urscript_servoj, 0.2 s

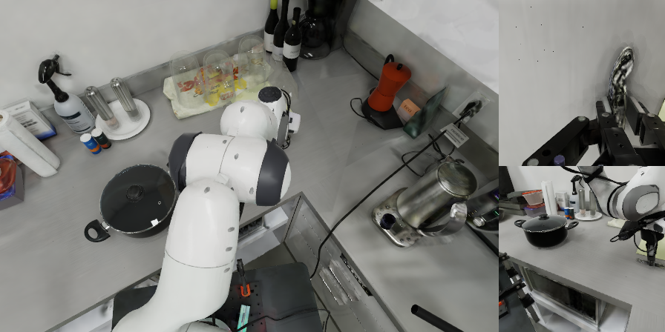R joints -22 52 -5 -92 -8 155 52, 655 -326 15, 14 -18 -97, 92 38 6, 21. Camera 21 -120 971, 49 -7 -87, -15 -99 -1
servoj([-0.3805, 0.9091, -0.0810, -1.6010, -0.1470, 2.7075, 0.8996])
rq_move(194)

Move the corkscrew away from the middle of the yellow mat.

servoj([-0.3702, 0.8888, -0.1099, -1.6332, -0.1616, 2.7160, 0.9129])
rq_move(254)
